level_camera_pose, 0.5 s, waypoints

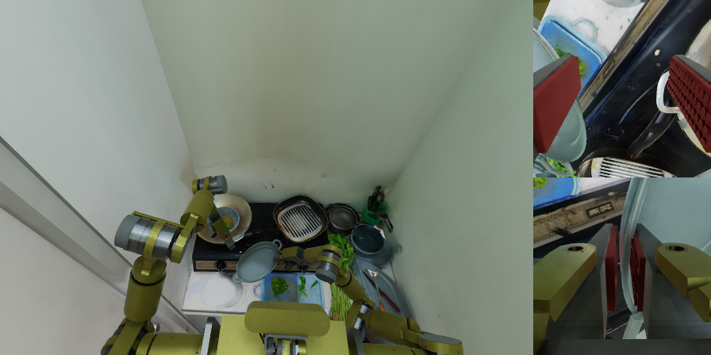R 41 1096 462, -50 82 27, -83 -55 14, 7. L -168 1021 510, 19 98 -8, -55 17 82, 55. Camera 1361, 0 76 65, 100 0 0
R510774366450582527417445514007 L458755378519598492445517582055

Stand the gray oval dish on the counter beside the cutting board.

R510774366450582527417445514000 L466751369528594479425535557056
